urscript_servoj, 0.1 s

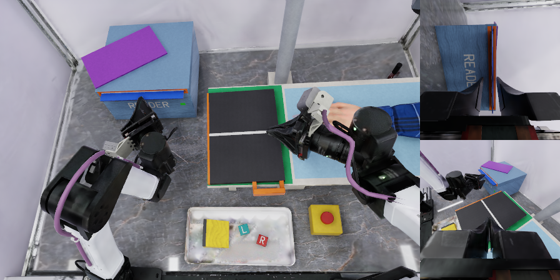R joints 23 72 44 17 -39 -7, 309 -58 239, 45 88 -14, 89 -45 1, 0. L joints -20 110 32 78 -58 -89, 432 282 138, 78 62 -1, 2 0 100, 31. Camera -4 4 835, 43 11 -89, 6 -99 -10
servoj([0.4024, 1.2514, 0.7703, 0.2984, -0.6798, -0.1258]) # right
rq_move(255) # right
servoj([-0.3456, 1.9166, 0.5592, 1.3605, -1.0177, -1.5603]) # left
rq_move(157) # left

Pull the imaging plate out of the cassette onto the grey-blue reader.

servoj([-0.3863, 1.8543, 0.4716, 1.4093, -1.0631, -1.5631]) # left
rq_move(155) # left
